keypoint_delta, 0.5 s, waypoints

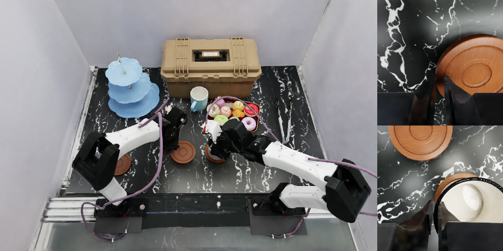R 74 845 383, -65 69 32, 45 0 89, 8. L -97 897 421, 5 95 29, 99 -2 -10, 10. Camera 947, -2 86 51, 100 3 0

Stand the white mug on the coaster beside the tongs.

R500500500503500507496500493 L506518503483497510504496507
